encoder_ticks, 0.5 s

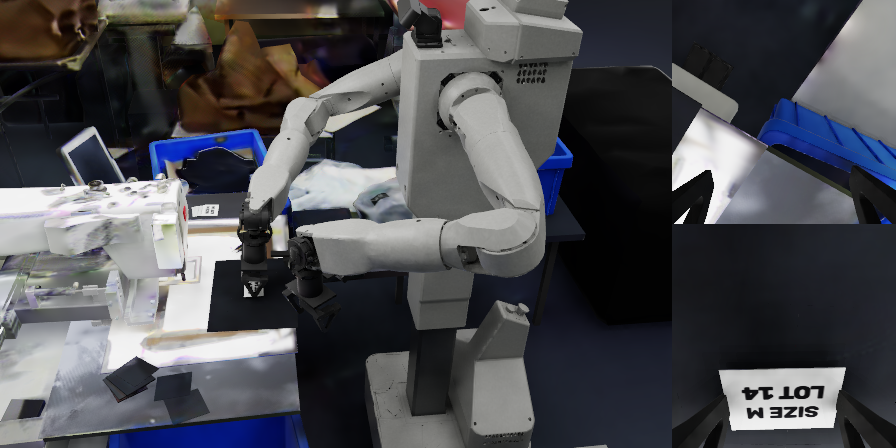R joints -67 -5 91 72 30 20 78, 557 192 398, 8 1 -100, -1 100 1, 66. L joints 68 86 -89 -115 -16 -24 71, 416 421 473, -4 -3 -100, -57 82 0, 84. Torso joints -162. Base. Head -8 55. Camera 481 1592 1540, -8 -82 -56, -99 10 0
1289,1989,3078,2871,2393,2274,2931,66,2820,3026,1039,743,1863,1771,2854,84,-162,0,0,2048,1957,2677

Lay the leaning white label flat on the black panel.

1290,1991,3078,2871,2395,2275,2930,85,2820,3026,1039,743,1863,1771,2854,85,-162,0,0,2048,1957,2677
